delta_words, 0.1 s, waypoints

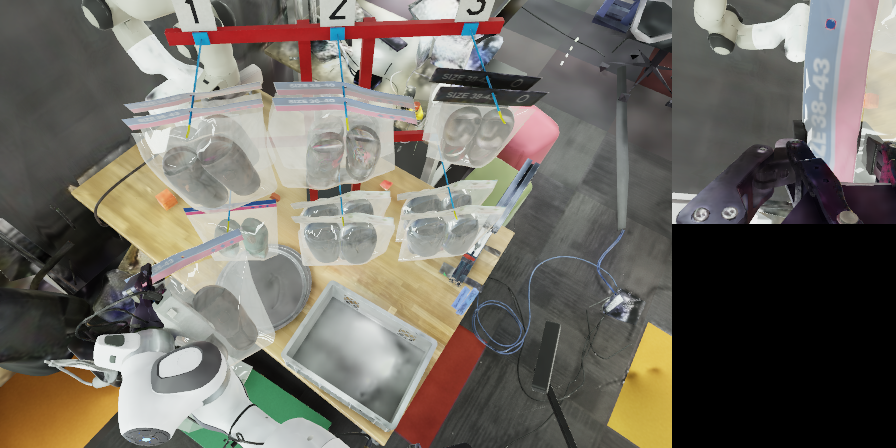R -379 839 362, -26 29 92, 36 91 -18, 41. Camera 1439, 1 86 50, 100 -1 0

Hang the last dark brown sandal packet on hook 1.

R right 42 up 122 away 15 tipaway 1 tipleft 2 close 40
